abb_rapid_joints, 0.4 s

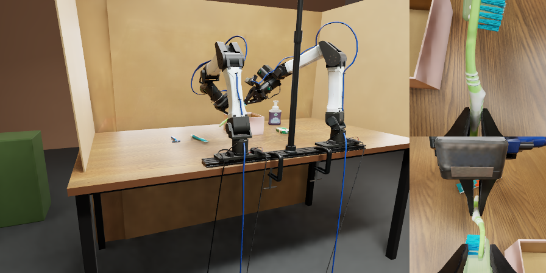R joints 27 95 70 -25 -41 -42, 330 39 197, 14 81 -57, 99 -13 6, 20. L joints -2 108 84 -67 41 91, 341 121 135, -6 -65 -76, -100 7 2, 10. Camera -877 726 337, 91 -34 -23, -35 -94 0
T_ROB_R: MoveAbsJ [27.5,94.6,69.9,-25.1,-41.0,-42.4], vmax, fine, tool0;
T_ROB_R: g_MoveTo 20.2;
T_ROB_L: MoveAbsJ [-2.4,108.1,84.1,-67.3,40.8,91.4], vmax, fine, tool0;
T_ROB_L: g_MoveTo 10.2;

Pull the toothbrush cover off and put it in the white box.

T_ROB_R: MoveAbsJ [24.2,90.5,69.2,-28.7,-41.9,-45.3], vmax, fine, tool0;
T_ROB_R: g_MoveTo 0.0;
T_ROB_L: MoveAbsJ [0.5,108.2,84.1,-66.6,34.7,90.7], vmax, fine, tool0;
T_ROB_L: g_MoveTo 0.2;
